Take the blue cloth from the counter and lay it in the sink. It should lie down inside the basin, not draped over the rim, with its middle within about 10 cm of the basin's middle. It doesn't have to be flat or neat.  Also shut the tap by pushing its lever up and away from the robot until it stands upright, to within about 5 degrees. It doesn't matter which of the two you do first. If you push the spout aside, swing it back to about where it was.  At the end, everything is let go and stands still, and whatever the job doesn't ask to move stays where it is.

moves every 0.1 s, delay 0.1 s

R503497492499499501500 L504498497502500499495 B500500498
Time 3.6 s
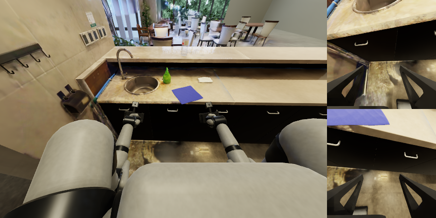C546 R588659384513566574598479502089e578606266 L447657384487564576598522498088e458607266

R508493483498497501500 L509494495504501498495
R515489470497496501495 L514492490506500497486
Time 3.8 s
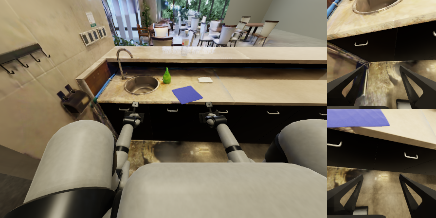C546 R588656382510566575598481503089e580607263 L448656384488563577598521498085e458607264

R520489461496495501495 L516492488508500497489
R520487452495493503491 L521490485510500496479
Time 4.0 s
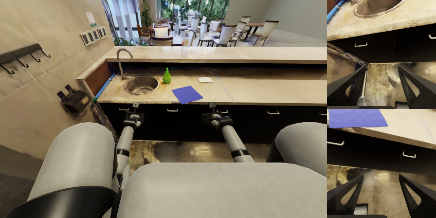C546 R592653375507567574598482506084e585607256 L451654381488558580598520500074e460609260

R520485447494492503494 L525489482510500495485e519513469
R521484445494492503492 L530487479512500494474e524513466
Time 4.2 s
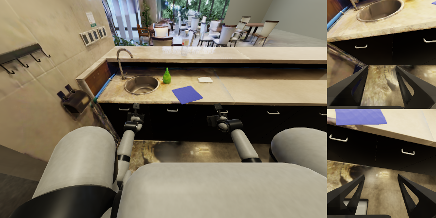C546 R597647363500569572598486513077e591606245 L456650377489551586599516503054e464612252

R519485445494492504495 L532487478513501493483
R519486445494492503491 L532488477512501494474
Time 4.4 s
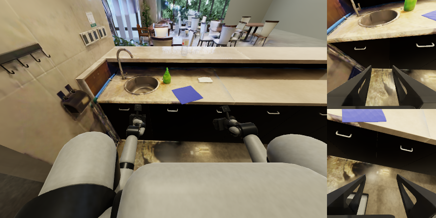C546 R601644355496570571598489516073e594604238 L461648374492545589599512503040e467614247

R517486445494491503494 L532487478512501494484
R515487445493491504492 L528486481511500495479e524504472
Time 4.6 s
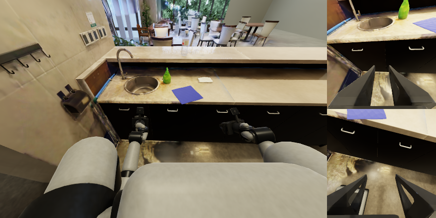C546 R606639342490572568597492523066e598601226 L468645369493536593600508504021e471615240

R515487446493492504495 L524489482510500495488e526502475
R511489454494493504494 L522490486509501495488
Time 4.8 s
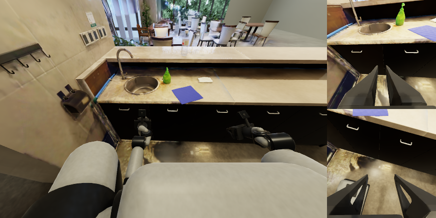C546 R609636334486574566596494527062e598598220 L470643366493531595600505506012e474615236

R509491461495494504500 L521491489507502496495
R505494473497495503500 L515492492505501498491
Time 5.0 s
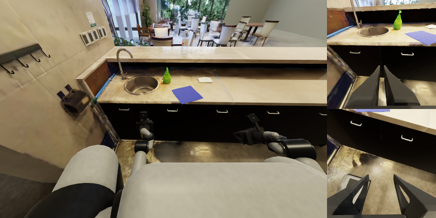C546 R612634326482576562595498530059e598596214 L474642364495527596600503505005e476615233

R504495481498496502500 L512493494505501498494e516500491
R499498491499498502500 L506496497503501499500e514500495
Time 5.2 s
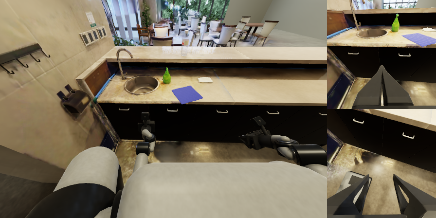C546 R613633322479576561595500532059e597594211 L476641363495524597600502505000e479615231

R500499497 L504498499
R498500501 L502496501
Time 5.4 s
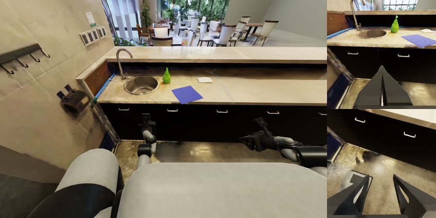C546 R613632321479576561595500533059e597594210 L477641362495524597600501505000e481615230

L502496502
L502497502
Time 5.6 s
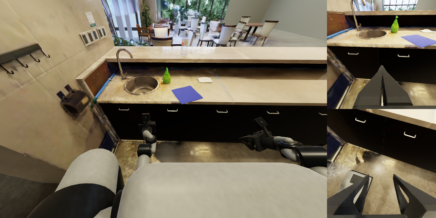C546 R613632321479576561595500533059e597594210 L477641362495523597600501505000e481615230

L502498501
L501498501
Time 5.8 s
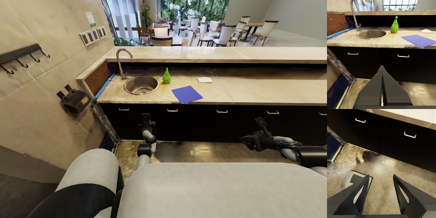C546 R613632321479576561595500533059e597594210 L477641362496523597600501504000e481615230

L501498501
L501498501
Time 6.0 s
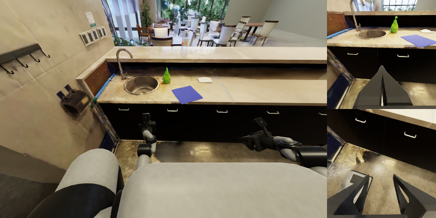C546 R613632321479576561594500533059e597594210 L477640362496523597600501504000e480615231

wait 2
B504503500
B508505500
B512508500
B515510500
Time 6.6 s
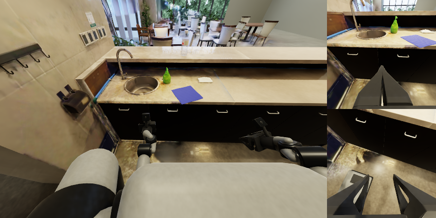C546 R613632321479576561594500533059e597594210 L477640362496523597600501504000e480615231

B516510500
B517511500
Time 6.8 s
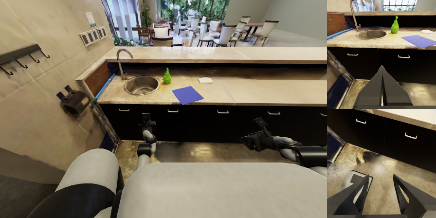C546 R613632321479576561594500533059e597594210 L477640362496523597600501504000e481615231

B517511500
B517511500
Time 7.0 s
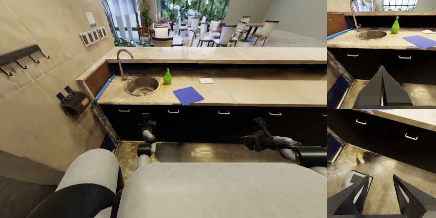C546 R613632321479576561594500533059e597594210 L477640362496523597600501504000e481615230

B516511500
B516510500
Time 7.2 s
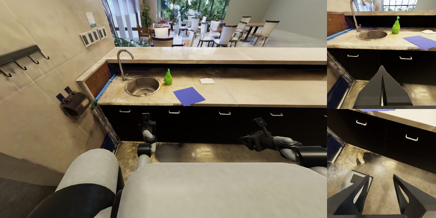C546 R613632321479576561594500533059e597594210 L477640362496523597600501504000e481615230

B516510500
B516510500
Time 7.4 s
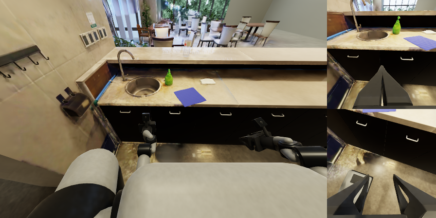C546 R613632321479576561594500533059e597594210 L477640362496523597600501504000e481615231

B516511500
B516511500
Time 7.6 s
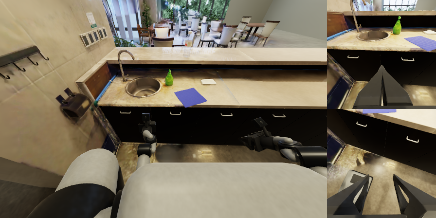C546 R613632321479576561594500533059e597594210 L477640362496523597600501504000e481615230

B516511500
B516511500
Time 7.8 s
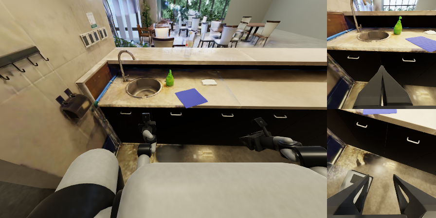C546 R613632321479576561594500533059e597594210 L477640362496523597600501504000e481615230

B516511500
B516510500
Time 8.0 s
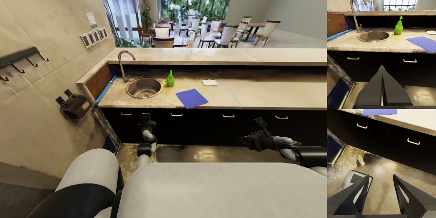C546 R613632321479576561594500533059e597594210 L477640362496523597600501504000e481615230

B516510500
B516510500
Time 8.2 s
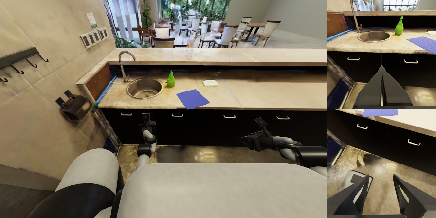C546 R613632321479576561594500533059e597594210 L477640362496523597600501504000e481615230

B516511500
B516511500
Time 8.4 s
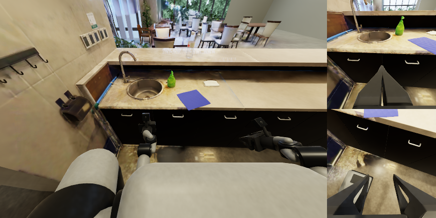C546 R613632321479576561594500533059e597594210 L477640362496523597600501504000e481615230

B517511500
B517511500
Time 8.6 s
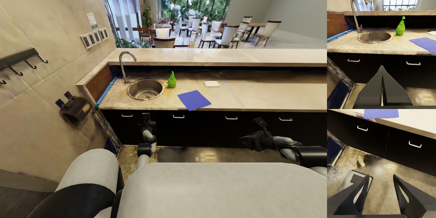C546 R613632321479576561594500533059e597594210 L477640362496523597600501504000e481615231

B517511500
B516511500
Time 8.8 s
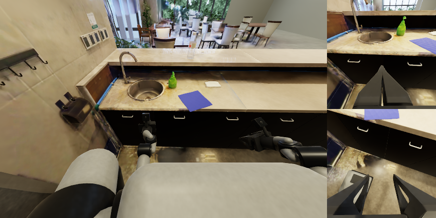C546 R613632321479576561594500533059e597594210 L477640362496523597600501504000e481615230

B516511500
B516510500
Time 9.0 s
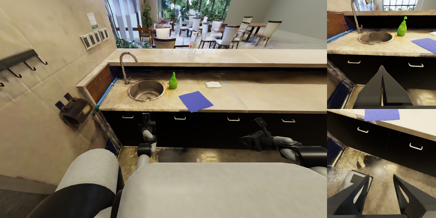C546 R613632321479576561594500533059e597594210 L477640362496523597600501504000e481615230

B516510500
B516510500
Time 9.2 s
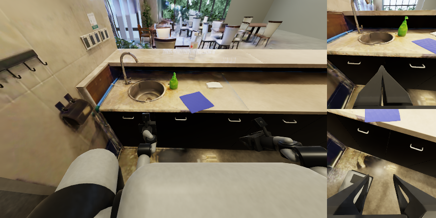C546 R613632321479576561594500533059e597594210 L477640362496523597600501504000e481615230

B516511500
B516511500
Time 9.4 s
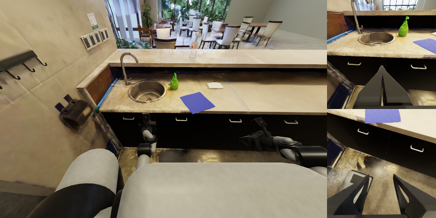C546 R613632321479576561594500533059e597594210 L477640362496523597600501504000e481615230

B516511500
B516511500
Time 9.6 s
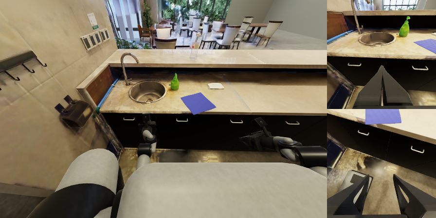C546 R613632321479576561594500533059e597594210 L477640362496523597600501504000e481615230

B516510500
B516510500
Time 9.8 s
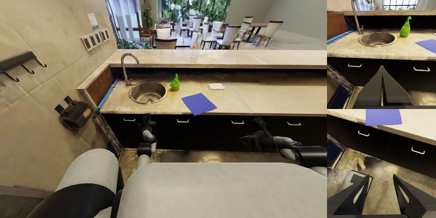C546 R613632321479576561594500533059e597594210 L477640362496523597600501504000e481615230

B516510500
B517511500
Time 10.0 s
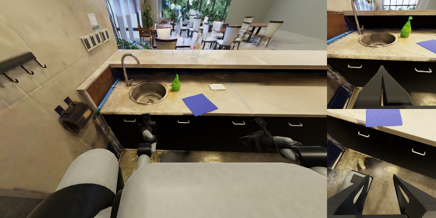C546 R613632321479576561594500533059e597594210 L477640362496523597600501504000e481615230

B517511500
B517511500
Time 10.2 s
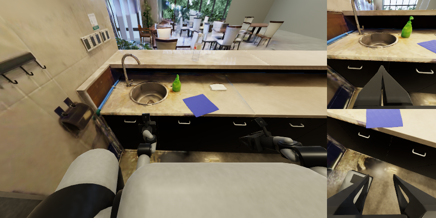C546 R613632321479576561594500533059e597594210 L477640362496523597600501504000e481615230

B516511500
B516511500
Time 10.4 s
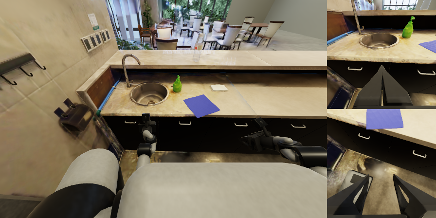C546 R613632321479576561594500533059e597594210 L477640362496523597600501504000e481615230

B516511500
B516510500
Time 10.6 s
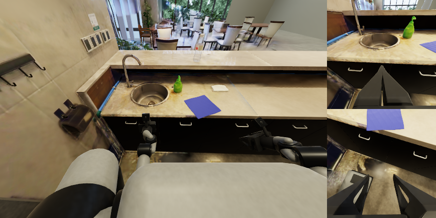C546 R613632321479576561594500533059e597594210 L477640362496523597600501504000e481615231

B516510500
B516510500
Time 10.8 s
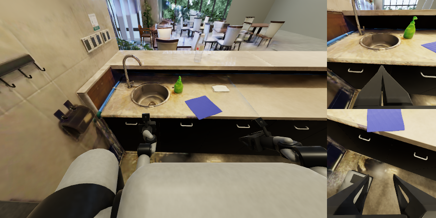C546 R613632321479576561594500533059e597594210 L477640362496523597600501504000e481615230

B516511500
B516511500
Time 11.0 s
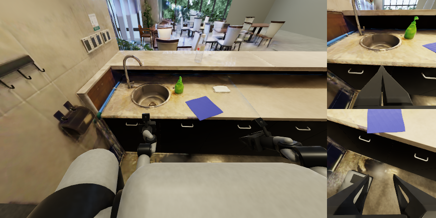C546 R613632321479576561594500533059e597594210 L477640362496523597600501504000e481615230

B516511500
B516511500
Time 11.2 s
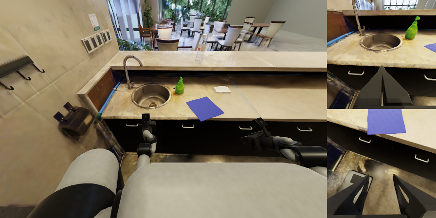C546 R613632321479576561594500533059e597594210 L477640362496523597600501504000e481615230

B516510500
B516510500
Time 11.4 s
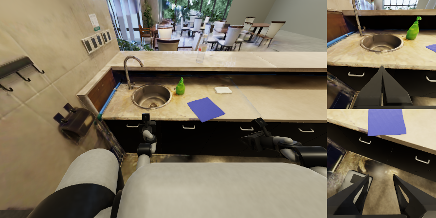C546 R613632321479576561594500533059e597594210 L477640362496523597600501504000e481615230

B516510500
B516511500
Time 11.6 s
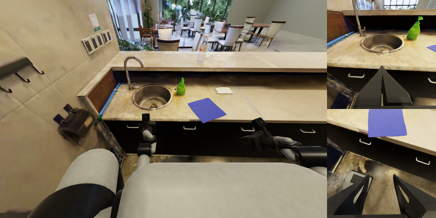C546 R613632321479576561594500533059e597594210 L477640362496523597600501504000e481615230

B516511500
B517511500
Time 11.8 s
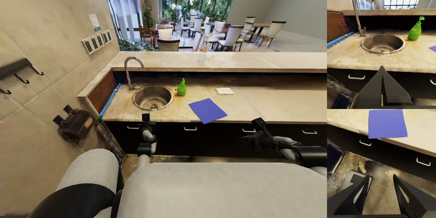C546 R613632321479576561594500533059e597594210 L477640362496523597600501504000e481615230

B517511500
B517511500
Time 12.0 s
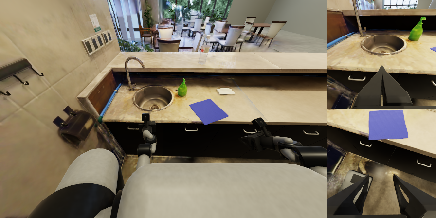C546 R613632321479576561594500533059e597594210 L477640362496523597600501504000e481615230

B516511500
B516511500
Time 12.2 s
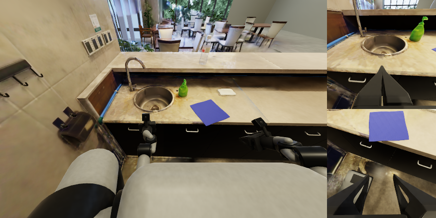C546 R613632321479576561594500533059e597594210 L477640362496523597600501504000e481615230

B516510500
B516510500
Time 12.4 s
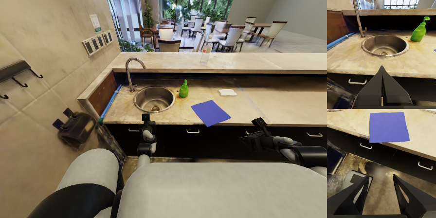C546 R613632321479576561594500533059e597594210 L477640362496523597600501504000e481615231

B516510500
B516511500
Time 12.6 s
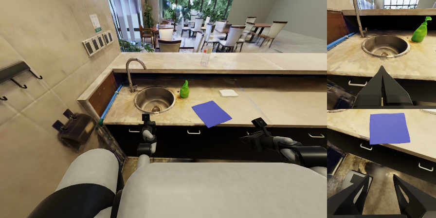C546 R613632321479576561594500533059e597594210 L477640362496523597600501504000e481615230

B516511500
B516511500
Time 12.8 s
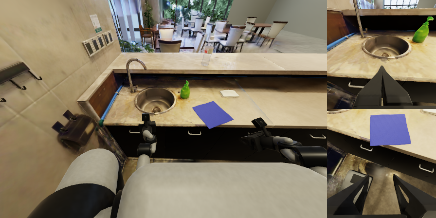C546 R613632321479576561594500533059e597594210 L477640362496523597600501504000e481615230

B516511500
B516510500
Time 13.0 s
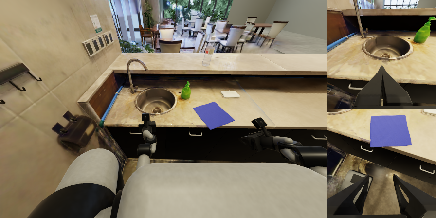C546 R613632321479576561594500533059e597594210 L477640362496523597600501504000e481615230

B516510500
B516510500
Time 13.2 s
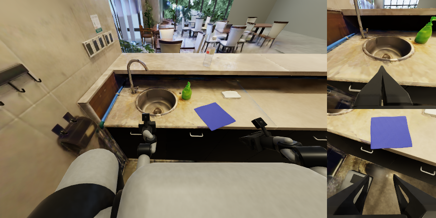C546 R613632321479576561594500533059e597594210 L477640362496523597600501504000e481615230

B517511500
B517511500
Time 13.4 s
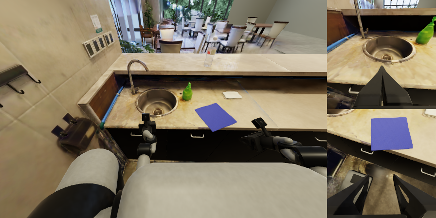C546 R613632321479576561594500533059e597594210 L477640362496523597600501504000e481615231

B517511500
B516511500
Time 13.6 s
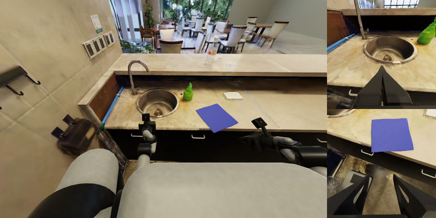C546 R613632321479576561594500533059e597594210 L477640362496523597600501504000e481615230

B516511500
B516511500
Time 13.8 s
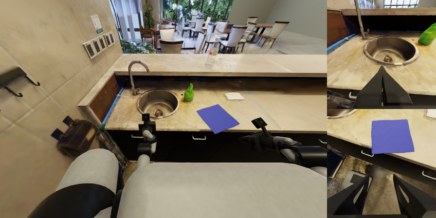C546 R613632321479576561594500533059e597594210 L477640362496523597600501504000e481615230

B516510500
B516510500
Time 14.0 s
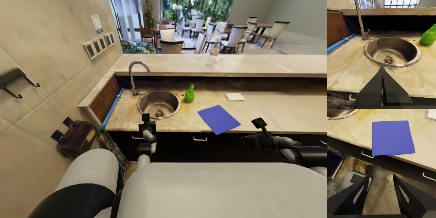C546 R613632321479576561594500533059e597594210 L477640362496523597600501504000e481615230

B516510500
B516511500
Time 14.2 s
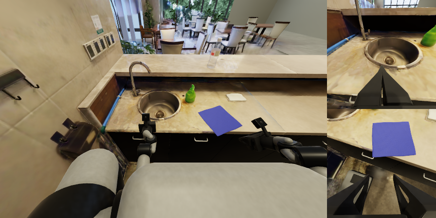C546 R613632321479576561594500533059e597594210 L477640362496523597600501504000e481615230

B516511500
B516511500
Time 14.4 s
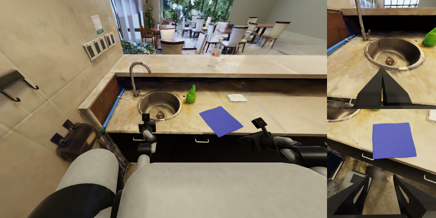C546 R613632321479576561594500533059e597594210 L477640362496523597600501504000e481615230

B516511500
B516511500
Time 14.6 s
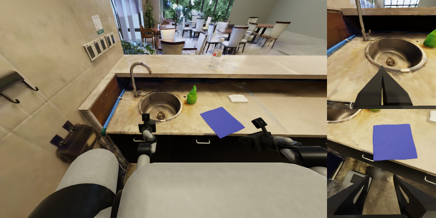C546 R613632321479576561594500533059e597594210 L477640362496523597600501504000e481615230

B516510500
B516510500
